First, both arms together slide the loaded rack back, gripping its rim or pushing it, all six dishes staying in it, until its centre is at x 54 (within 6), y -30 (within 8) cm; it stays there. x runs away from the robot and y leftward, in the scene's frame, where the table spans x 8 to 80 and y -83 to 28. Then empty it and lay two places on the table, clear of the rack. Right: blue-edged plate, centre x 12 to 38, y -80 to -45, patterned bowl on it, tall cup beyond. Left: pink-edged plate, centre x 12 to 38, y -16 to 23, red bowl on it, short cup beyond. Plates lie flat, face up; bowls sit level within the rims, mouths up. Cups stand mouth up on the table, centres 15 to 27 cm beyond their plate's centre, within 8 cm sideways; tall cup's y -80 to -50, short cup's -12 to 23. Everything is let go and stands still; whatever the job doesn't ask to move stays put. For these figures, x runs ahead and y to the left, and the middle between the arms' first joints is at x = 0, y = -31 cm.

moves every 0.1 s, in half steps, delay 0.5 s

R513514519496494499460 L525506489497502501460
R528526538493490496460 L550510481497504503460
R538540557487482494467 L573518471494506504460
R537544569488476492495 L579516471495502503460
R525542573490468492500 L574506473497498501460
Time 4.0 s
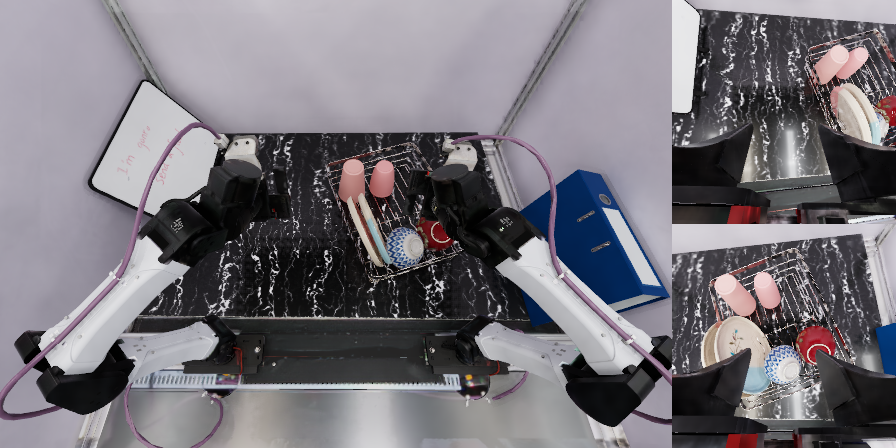C559 R550646355500550586600507496087 L463638348511552585599486496087

R508524553495470496500 L547490486501492496469
R507520555497470497500 L547494486501492496491
R512520559497470495500 L547502484501492498500
R525524573496470494500 L564508479501496498500
R520512561499476496500 L552506483
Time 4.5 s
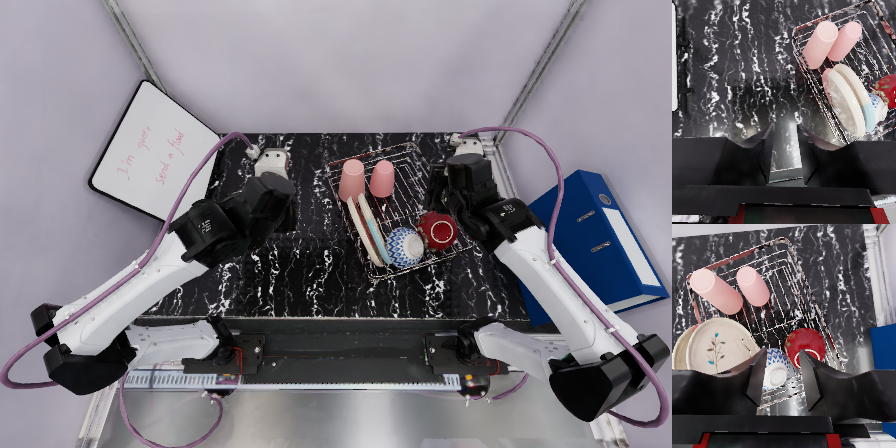C559 R558653362500558581600504497044 L475644343515557581599491488020

R517500564503474497500 L549508484501496498500
R518492569507472498500 L551506485503494499500
R528496583505470497500 L567510482503496499500
R523496571505476497500 L553508486
R519504565504476495500 L550512487501496498500
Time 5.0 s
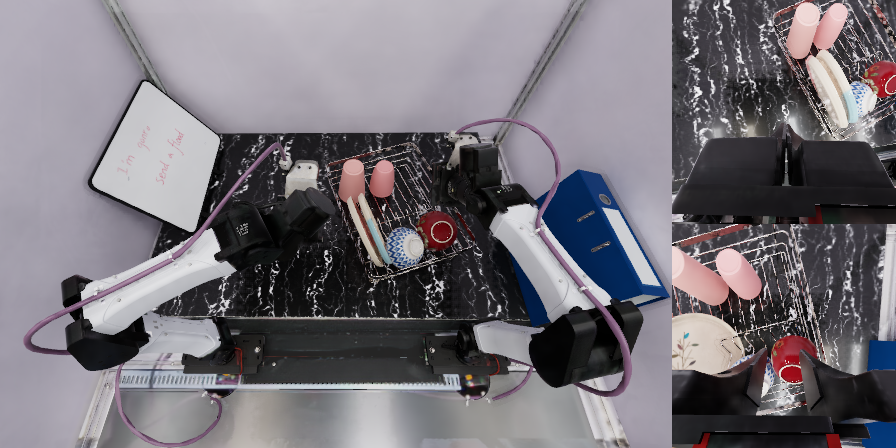C559 R566666371493569572600502508044 L489649337517561578598493484000

R518504562504474495500 L553508486501496498500
R527508574502472494500 L569512480501498498500
R523506558503478497500 L554510484
R516516541503482497500 L551516485502498501500
R505522525504484499500 L551514485503498499500
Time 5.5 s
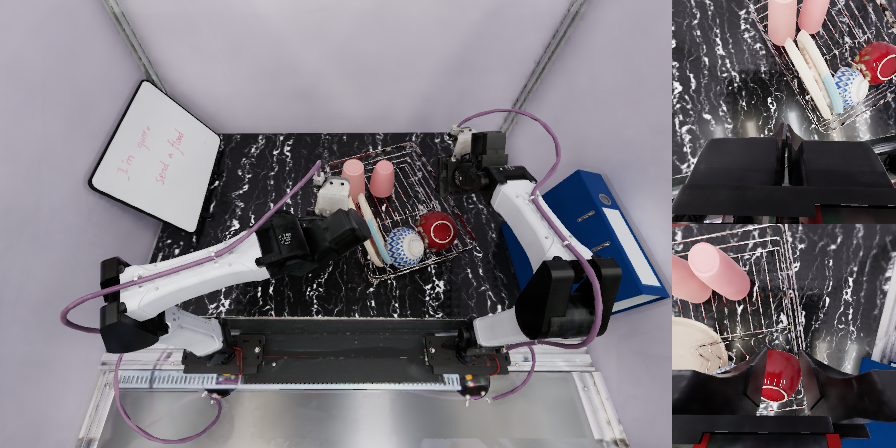C559 R571671380487573567598502518044 L499654332518563576598495482000

R503528528504486499500 L569518480501500498500
R502526526504490499500 L556514484
R502532520504492499500 L555518486501498498500
R499532515506494500500 L557516485501498496500
R499536515508494501500 L574522480501500496500
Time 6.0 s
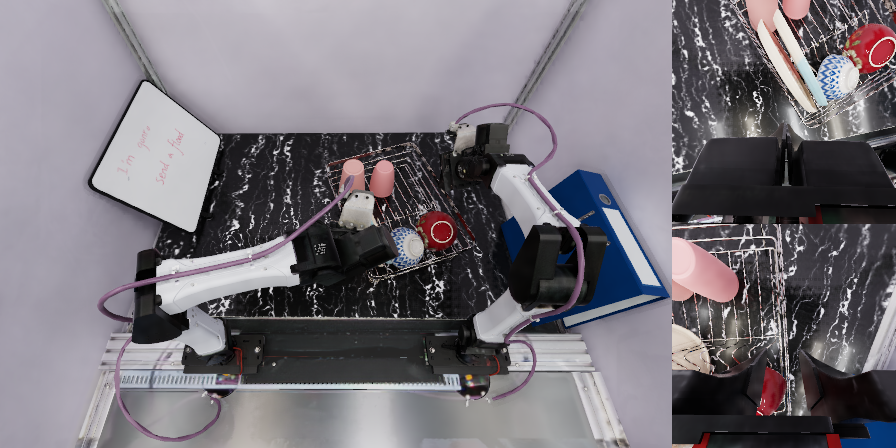C559 R576676388482575563596500528044 L510660328518566573598496480000

R499526515508494502500 L558518483
R499526516508494502500 L556524484501500498500
R498522518508496502500 L557524487499500496500
R499528516508496501500 L571528481500502494500
R498522514506496502500 L573546477499502496500
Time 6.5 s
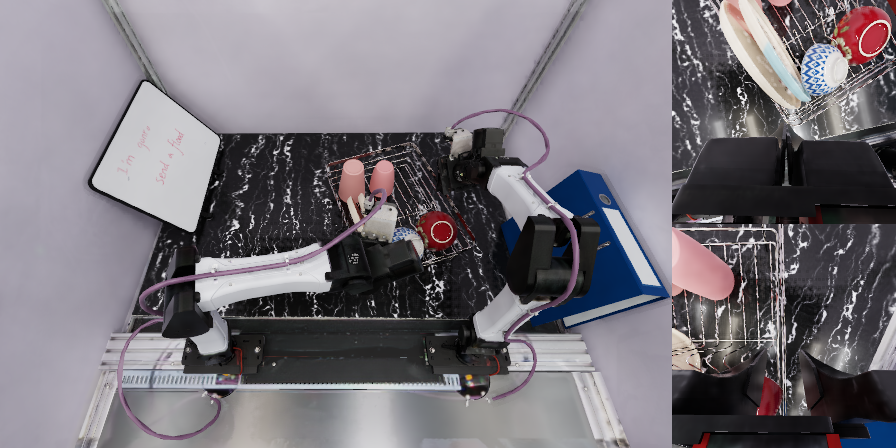C559 R576682390481576562595500530044 L520666324519568571597498477000

R498512512506496502500 L564554477497502497500
R498500514506496500500 L554548482
R498496514508496501500 L543528491499500491500
R498498512506496502500 L533518494501498490500
R497498510506496502500 L526514498501498490500
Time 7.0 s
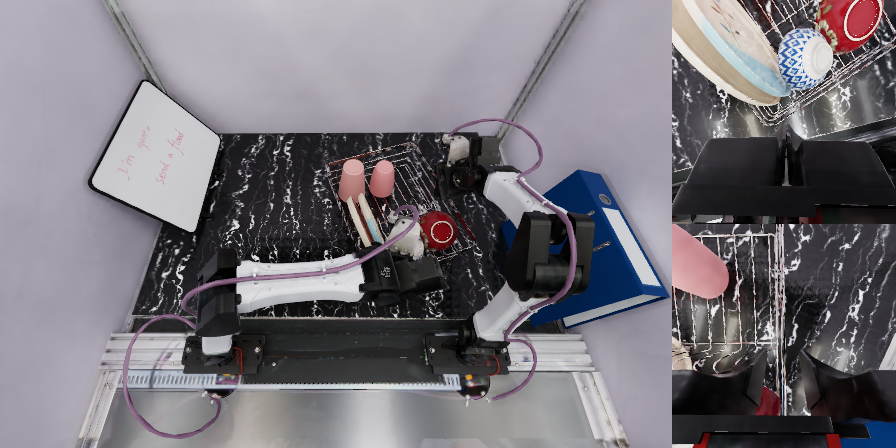C559 R576688390480576562595500531044 L531674320519569570597500474000

R498498508 L520520498501498492500
R498500506 L513528500
L507532498
L504532499
L504530499
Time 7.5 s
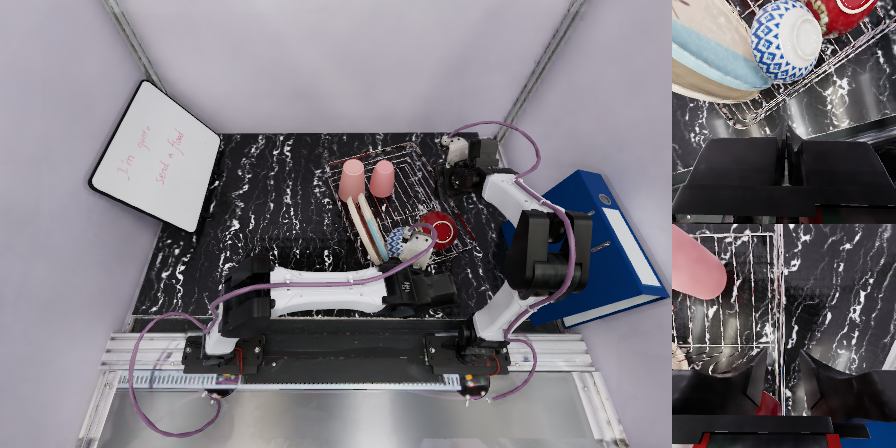C559 R576689391480575563595499531044 L538684317519571568596501472000

L503530499
L503528499
L501522498
L503516499
L501512498
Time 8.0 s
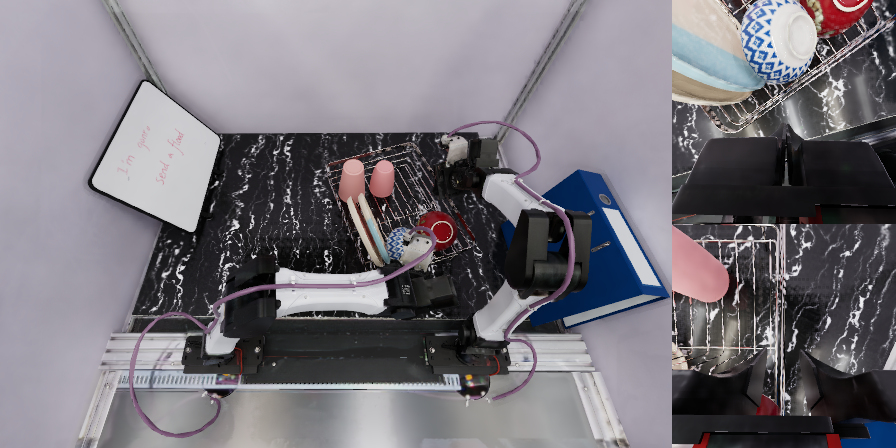C559 R576689392478574564595500532044 L539687317521570568596499472000

L501510498
L499510497
L499510497
L499510497
L499508497
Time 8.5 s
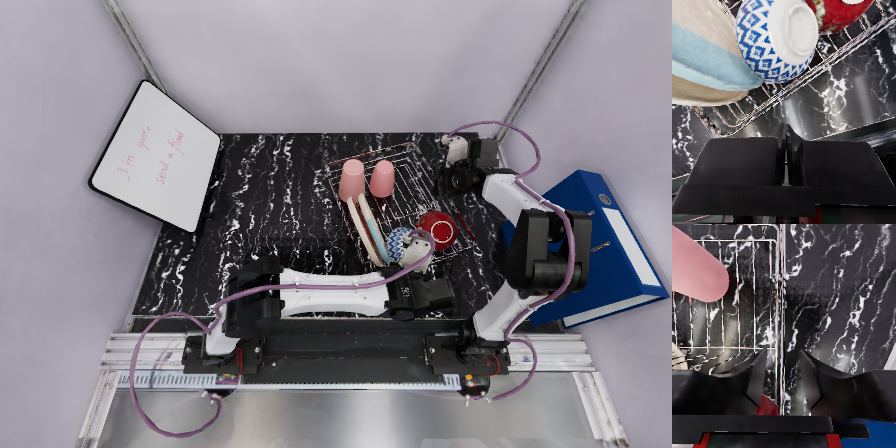C559 R576689392478574564595500532044 L540690317521570568596498472000

L498504499
hold
hold
L499496502
L499496502
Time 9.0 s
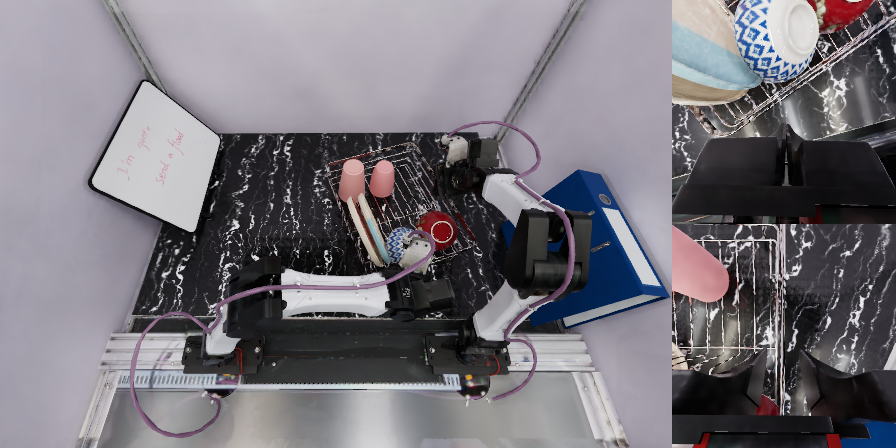C559 R576689392478574564595500532044 L540691317521570568596498473000

L499496502
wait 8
R501500492498502499460 L492498506502502501500
R501500485498504499460 L484498512502504501500
R501500485498504499468 L481498519
R498498487 L486486525
R498498487 L497470528501504492500
R498498487 L501466530501502490500
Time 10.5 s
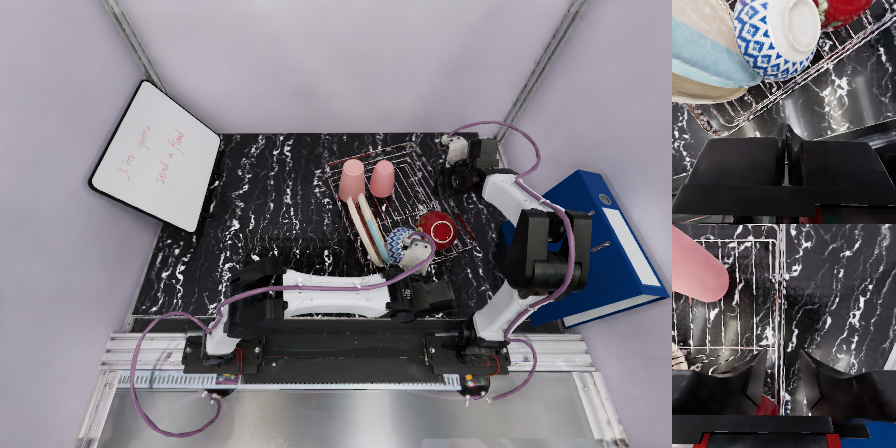C559 R576689392478574564595500532039 L540691317520570568596498473000

R488498492498504499498 L486472531501506492500
R480498498498506499498 L471476531498508493500
R468498508498510499498 L448480538497512495500
R450498517497512501498 L441476546498516493500
R450496519499510502498 L446476550501512496500
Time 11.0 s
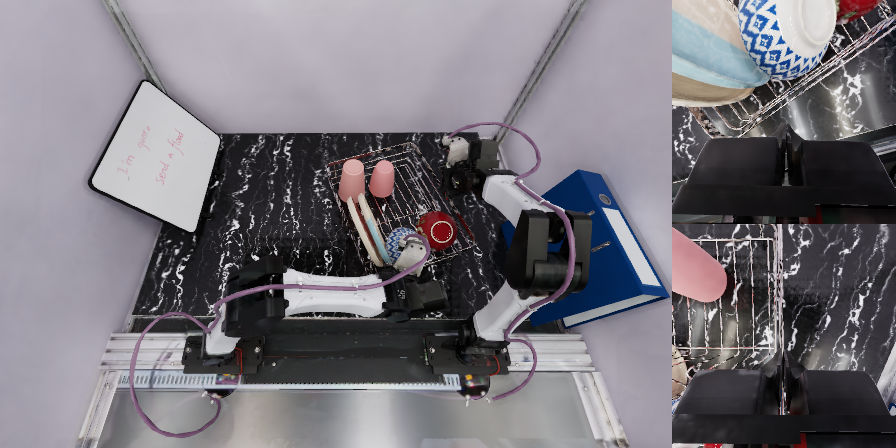C559 R576690392479573565595500531003 L537695319519570569596501472000

R443496528499510502498 L438478562503510499500
R438496535501510503498 L437480570505510497500
R445496535501508503498 L448482563505508497500
R438496537501508503498 L440480569507510498500
R435496538501508503498 L440478569508512496500
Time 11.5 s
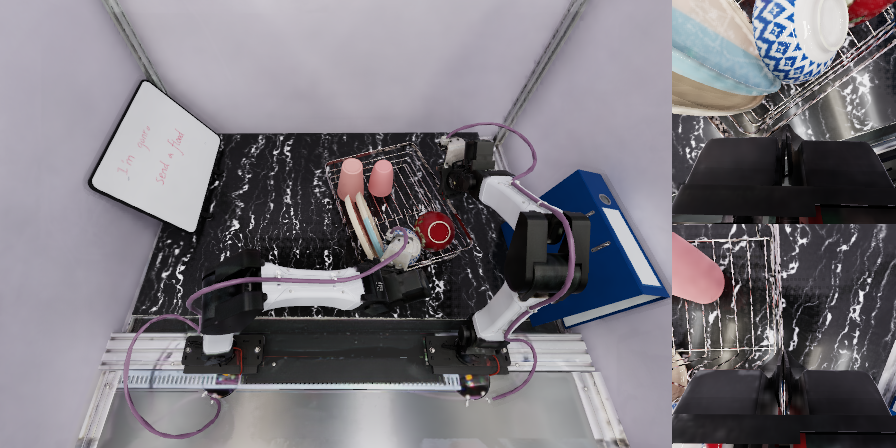C559 R574690391484574565597499526003 L529694322525571566594498467000

R442496536501506503498 L454480559508510494500
R435496538503508503498 L444478564508510496500
R433494537503508505498 L443480566508512496500
R441496533503506503498 L454482557506512494500
R431496537503506505498 L446480562508512494500
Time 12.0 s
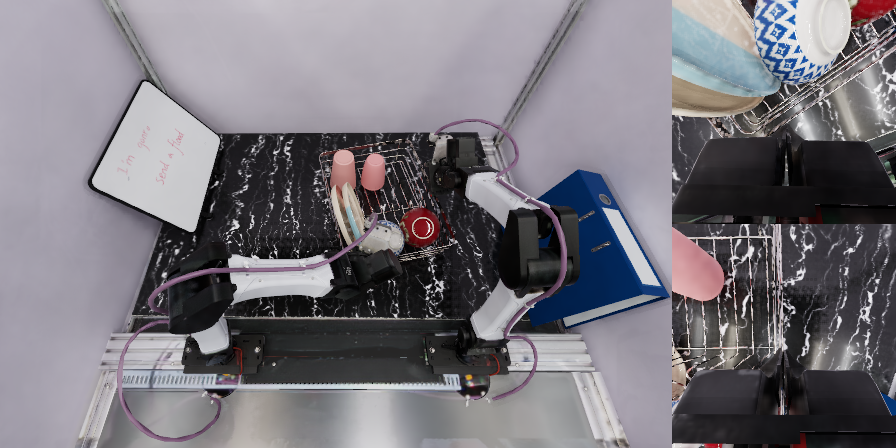C559 R567690394489575566598498519003 L517694329527572563592499461000

R428494535503508505498 L444478564508514494500
R434494533503506503498 L459478554508514494500
R429494536503506503498 L451476560508516494500
R428494535503506503498 L453476560508518494500
R433494533503506503498 L462478553509518492500
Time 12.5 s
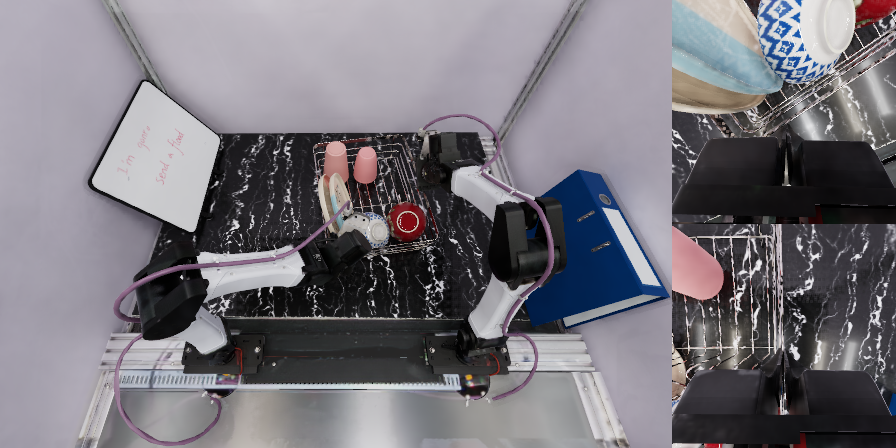C559 R560690398493575566599498512003 L505694336530573562590500457000

R433494533503504503498 L462476553511516493500
R436494528503504503498 L472476548511516491500
R439494526 L479474544511516491500
R441494525505502504498 L482474543511514491500
R444494524505500504498 L488474538511512491500
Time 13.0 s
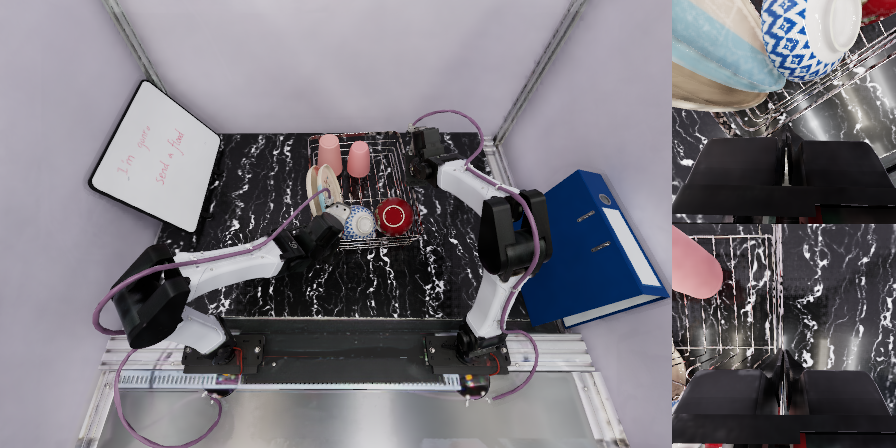C559 R553690402498575566600498506003 L493694344532574559588500452000

R449494521505498504498 L496474532512512489500
R451494522505498504498 L498474531512510489500
R451494522504498506498 L498474531512510489500
R449494521504498506498 L498474533511508491500
R447494521504496506498 L495474534511508491500
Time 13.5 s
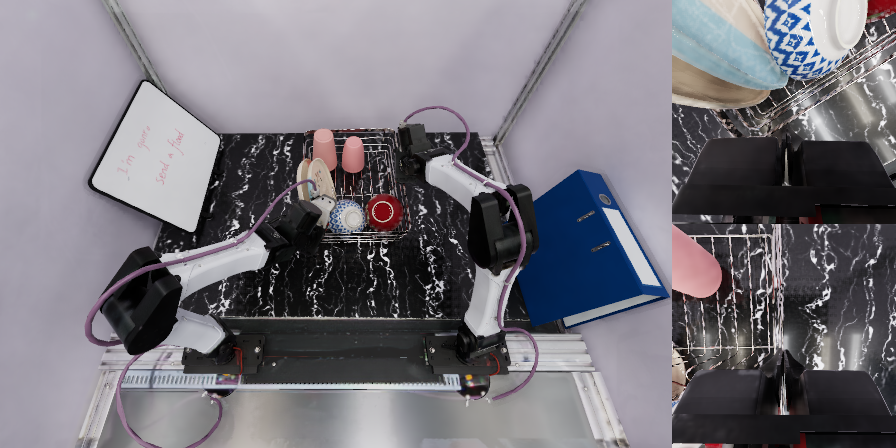C559 R548690404502575566600498500003 L484694349535574557585500448000

R447494521504496506498 L495474534513508492500
R450494519507496504498 L499474529513506492500
R452494518507496504498 L503474528513506492500
R455494517507494504498 L507474525511504491500
R455494517507494504498 L509474524512504489500
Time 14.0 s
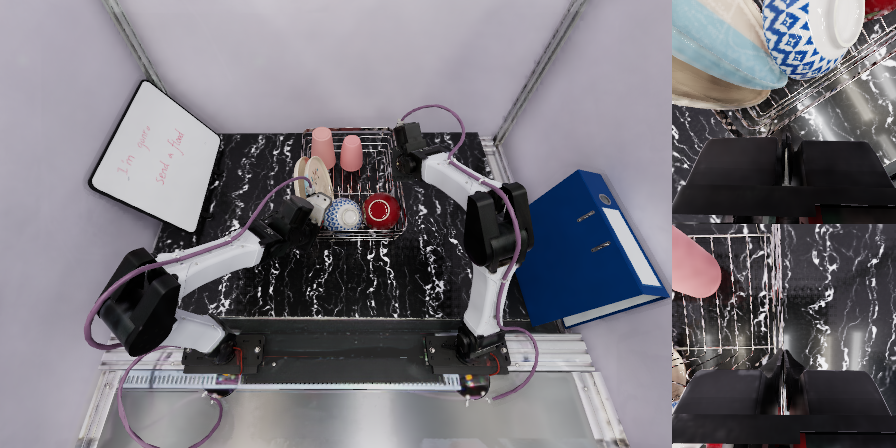C559 R546690405503576565600498498003 L481694351537574556584500446000

R455494517507494504498 L509474524512504489500
R455494517506494506498 L509474524512504489500
R456494517504494506498 L509474524511502491500
R464494514504494506498 L513476519511504491500
R470494509504494506498 L517478514509504492500
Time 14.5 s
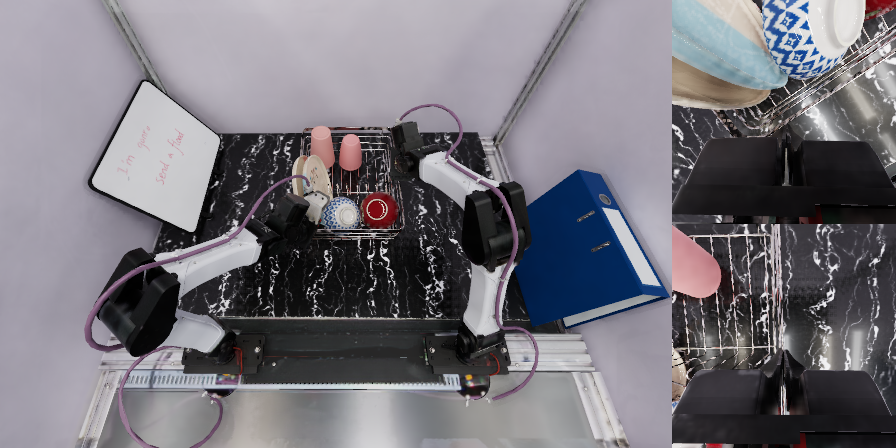C559 R545690406503576565600498498003 L480694352537574556583500444000

R473494506504494506498 L513482511508504494500
R475494507504494506498 L511484510506502494500
R475494507503494505498 L510486509506500496500
R477494505503494505498 L508488509505500497500
R477494505503494505498 L506490508
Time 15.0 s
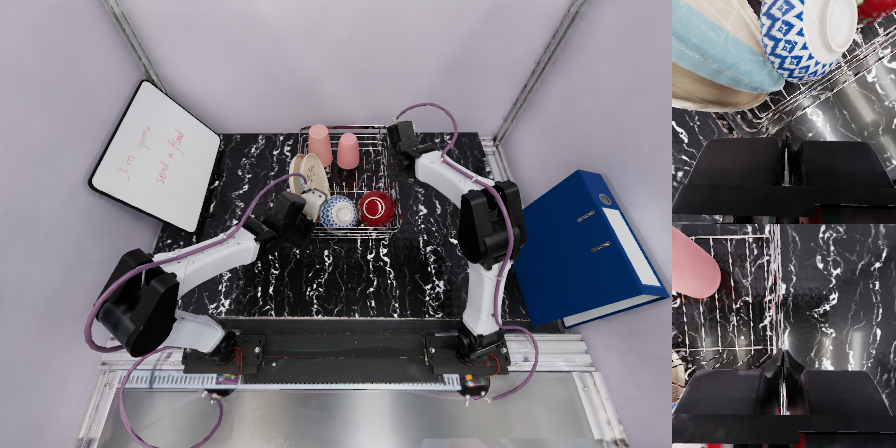C559 R543690407504575566600497497003 L480693354539573557583500444000

R480494504503494505498 L504492506
R480494504503494505498 L503494505
R480494504503494505498 L503494505
R480494504503494505526 L502478492503498499521
R480496504503494505526 L502464480503498499521
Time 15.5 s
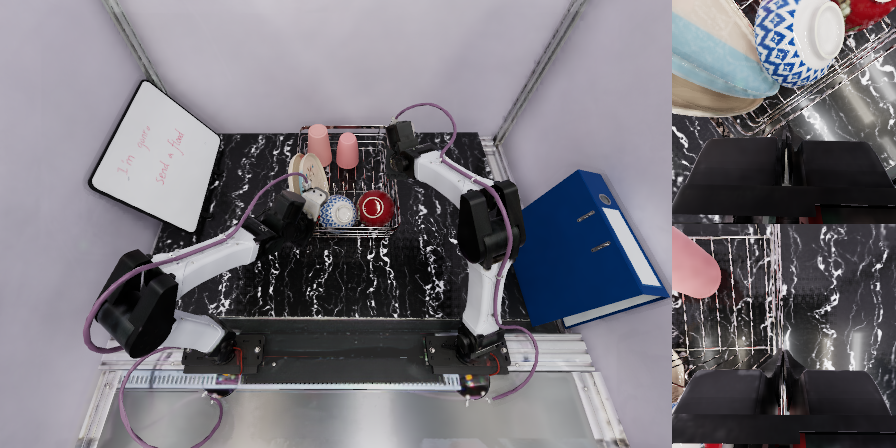C559 R543690407504575567600497497003 L481692354541571558582499443000

R482482503503496505522 L496436480503494499519
R504468506 L482420486502488501500
R508462507 L477434486495488503500
R506434500505502504500 L465444497490474505500
R506408496510500503500 L451466501482462509500
R497404472520498502500 L445478507480454510500
R488402446532496504500 L444484511480450510500
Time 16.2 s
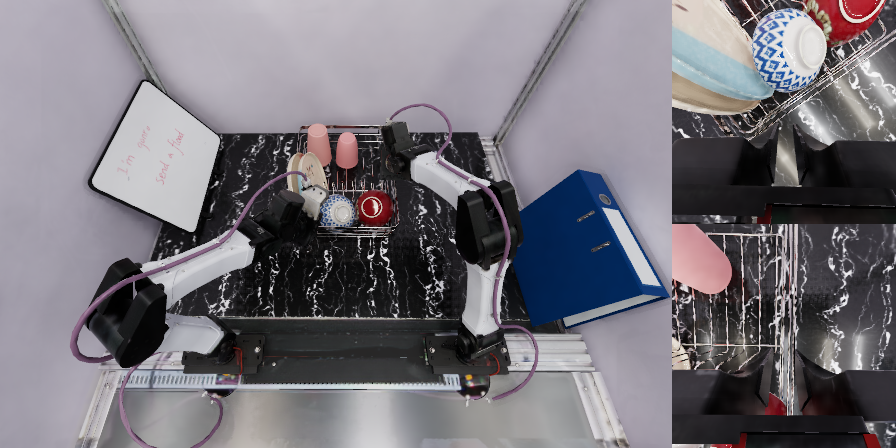C559 R539690407501575567600498500028 L482682355543564564582500443020

R484406438537496504500 L449508502477456512500
R474410431544496506500 L452520499477456512500
R472422438548496507500 L453524497477454512500
R503452446541506503500 L458522495480458510500
R525462449540512498500 L461518496482458509500
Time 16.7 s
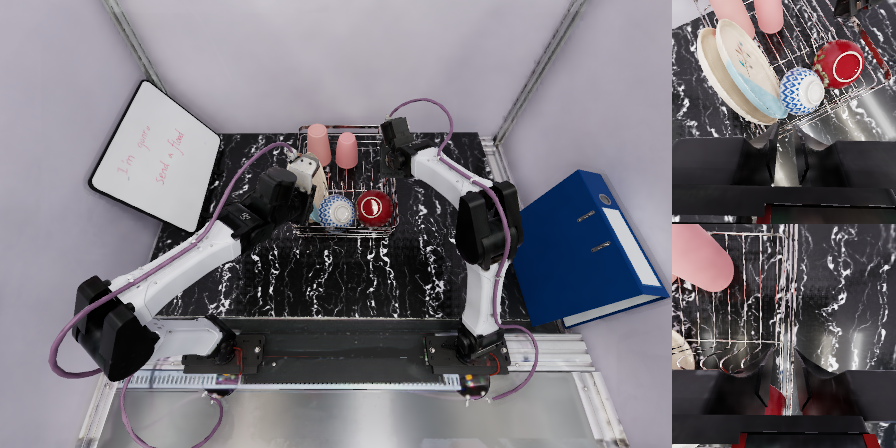C559 R538686404501575567600497502028 L480661362535554577591500459020

R527454454546516500500 L462520494482456509500
R529454457544516500500 L467524491482460511500
R524448451546516500500 L471538505482464511500
R524444457546516500500 L468552513481468513500
R531454457544518500500 L469562519479472512500
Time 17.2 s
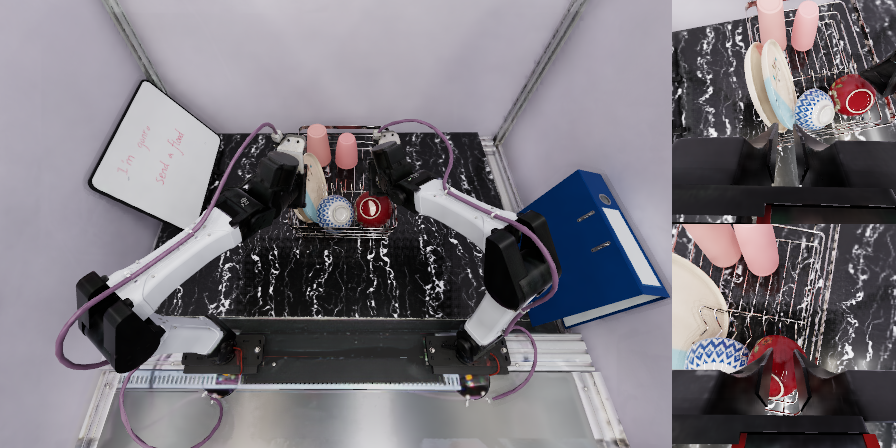C559 R526677387487560579599501515028 L475654368516552584598497483020

R539462477535518497500 L474560508479480512500
R544464487530520497500 L474550496482486511500
R547468492527522496500 L479540487482490509500
R545476485525520495500 L483538482482494509500
R545478485521520494500 L483538482482494509500
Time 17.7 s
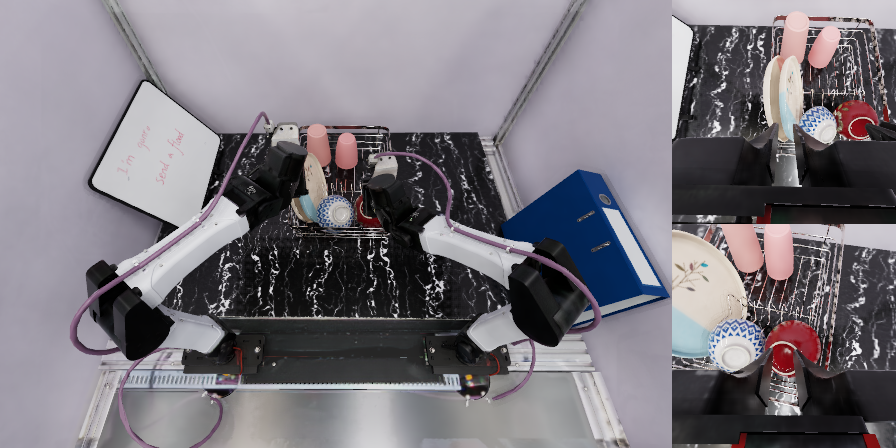C559 R521673374482544588598500519028 L474652373502550586600495500020

R547480492519520494500 L483540482482496511500
R550482495518520495500 L485538482482496511500
R552486496516520495500 L485536482482498511500
R550488495515520494500 L487528483486498510500
R549484497515520494500 L488518486489500507500
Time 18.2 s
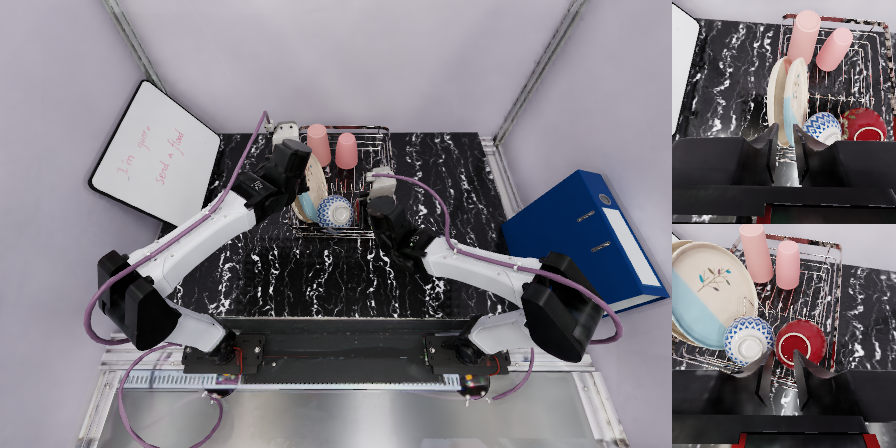C559 R518670367480532593598500521028 L473654376497551586600496506020

R551486500513520494500 L493510489494500504500
R553490505511520493500 L496504494
R554494509508520494500
R555496512506520494500
R554498509504518493500
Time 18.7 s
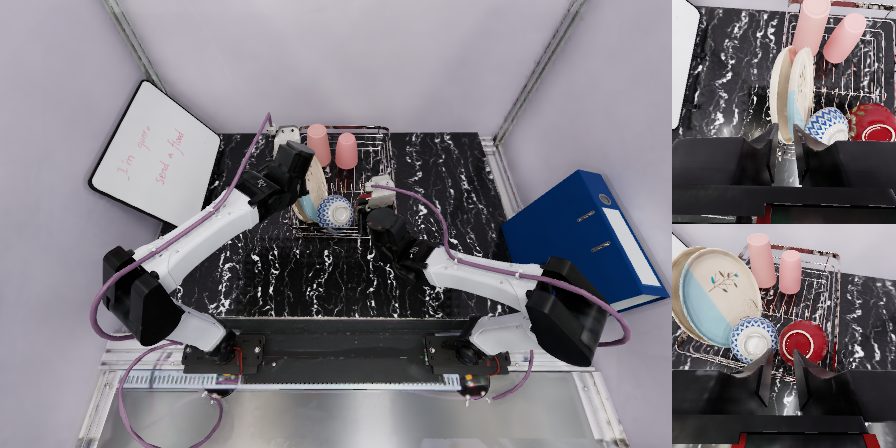C559 R516668364480525595598499521028 L471658374493556583600499508020

R554500509504518493500
R548498509504516493500
R535498509504514495500
R524498510501510496500
R513502506
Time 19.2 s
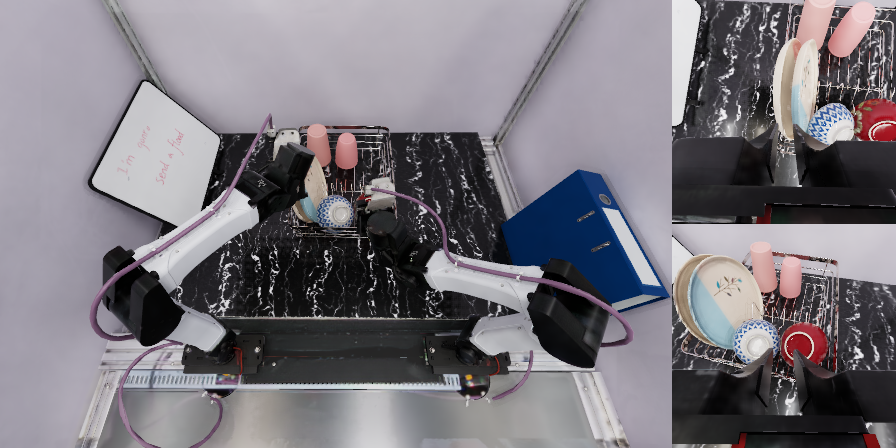C559 R517667363480522596598499520028 L470659373492558581600501509020

R504504501
hold
R496504499
R496504499
R496504499
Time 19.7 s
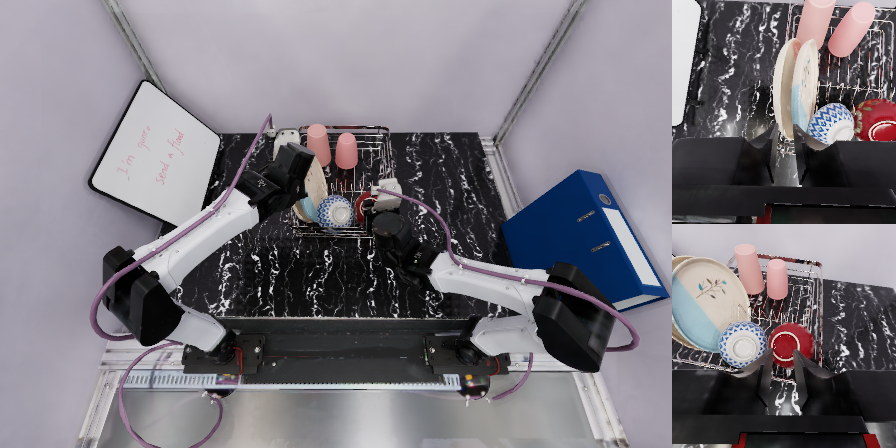C559 R522666364487520597599495514028 L470659373492558581600501509020

R496502499
R498504499
R498504499
R496502499
R498502499
R498502499
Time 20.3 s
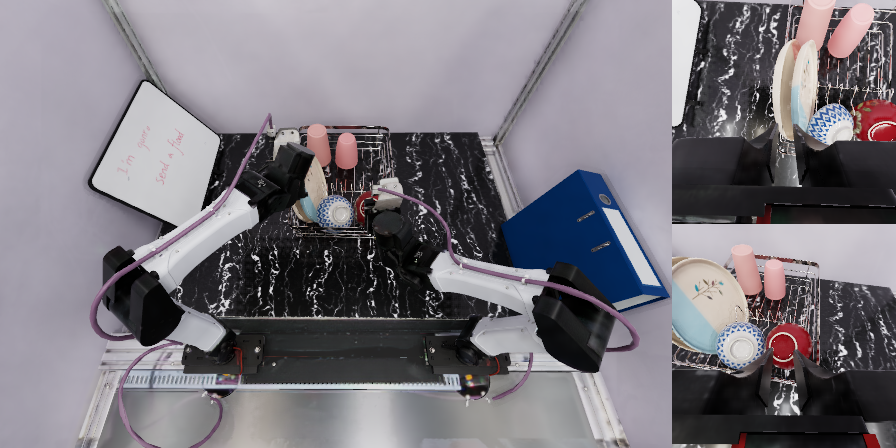C559 R523666364488520597599495513028 L470659374492558581600501509020

hold
hold
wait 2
L498506508
L496510520499502502500
L493518534
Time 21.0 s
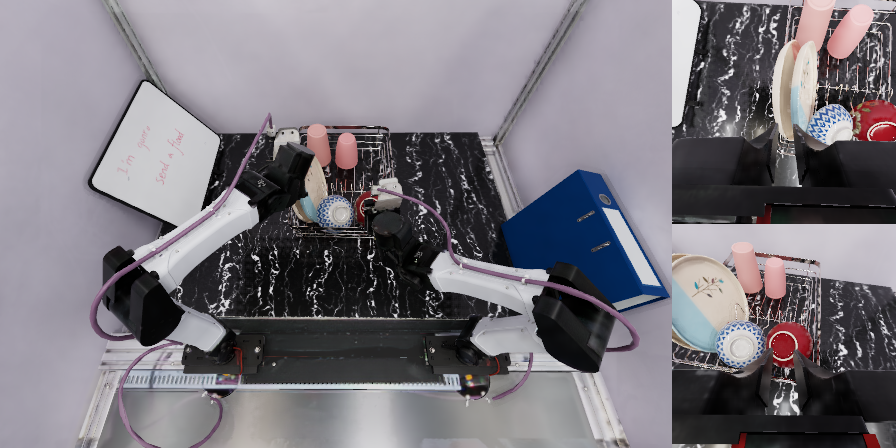C559 R522667364488521597599495514028 L471659374493557582600501509020

L497526541499504504500
L503530537496506505500
L510536535496506505500
L512534529495506503500
L510528528497506501500
L509526524497504501500
